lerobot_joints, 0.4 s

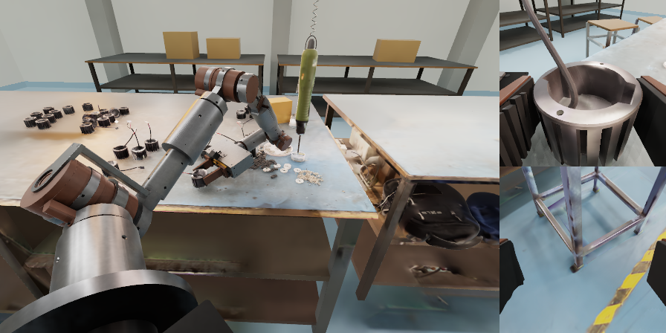R joints -101 77 113 -100 26 45 -11, 673 -469 -340, 77 0 -64, 0 -100 0, 72. L joints -32 62 108 -72 -157 118 -160, 416 603 43, -97 2 -26, 2 100 0, 51. Torso joints 232. Base. Head 49 31. Camera 122 55 437, 57 64 -51, 75 -66 0
{"right_j1.pos": -100.9, "right_j2.pos": 77.4, "right_j3.pos": 113.4, "right_j4.pos": -99.5, "right_j5.pos": 25.9, "right_j6.pos": 44.8, "right_j7.pos": -11.0, "right_grip.pos": 100, "left_j1.pos": -32.3, "left_j2.pos": 62.3, "left_j3.pos": 108.0, "left_j4.pos": -71.6, "left_j5.pos": -157.4, "left_j6.pos": 118.0, "left_j7.pos": -160.2, "left_grip.pos": 71, "t1.pos": 232.1, "forward.pos": 0.0, "left.pos": 0.0, "turn_left.pos": 0.0, "pan.pos": 48.6, "tilt.pos": 31.5}

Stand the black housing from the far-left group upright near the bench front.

{"right_j1.pos": -100.9, "right_j2.pos": 77.4, "right_j3.pos": 113.4, "right_j4.pos": -99.5, "right_j5.pos": 25.9, "right_j6.pos": 44.8, "right_j7.pos": -11.0, "right_grip.pos": 100, "left_j1.pos": -30.1, "left_j2.pos": 64.1, "left_j3.pos": 111.3, "left_j4.pos": -70.4, "left_j5.pos": -160.1, "left_j6.pos": 116.6, "left_j7.pos": -157.0, "left_grip.pos": 95, "t1.pos": 232.1, "forward.pos": 0.0, "left.pos": 0.0, "turn_left.pos": 0.0, "pan.pos": 48.6, "tilt.pos": 31.5}
